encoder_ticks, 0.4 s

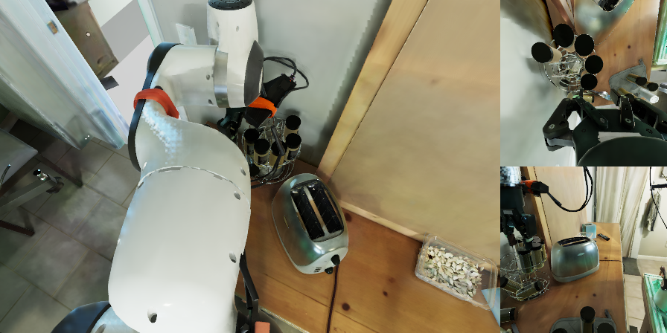R joints 8 10 18 -97 -4 106 -56, 560 250 264, 2 0 -100, -99 10 -2, 66. Camera 197 7 853, 41 25 -88, 51 -86 0
2140,2165,2250,945,2000,3260,1406,66

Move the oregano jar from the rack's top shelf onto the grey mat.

2130,2194,2246,985,2001,3236,1371,66
